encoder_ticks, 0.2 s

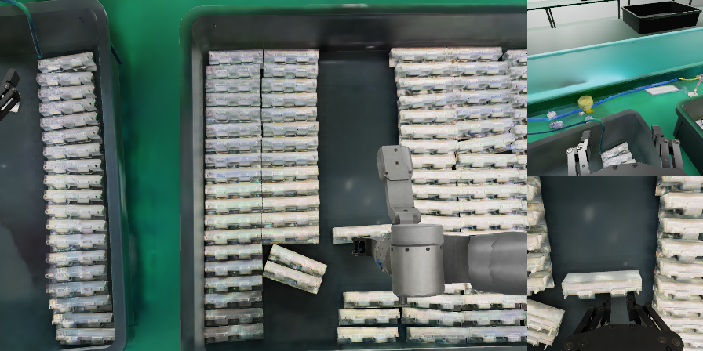R joints 73 49 -118 -122 136 1 -63, 273 -154 57, 18 0 -98, 0 -100 0, 19. L joints 14 28 -29 -125 -30 46 -25, 464 339 325, 92 -25 -29, -26 -97 1, 72. Camera 177 20 1046, 20 -1 -98, -4 -100 0
2879,2601,710,660,3592,2060,1329,19,2207,2368,1718,624,1706,2573,1765,72

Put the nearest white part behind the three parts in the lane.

2868,2598,710,670,3584,2060,1334,32,2207,2368,1718,624,1706,2573,1765,72
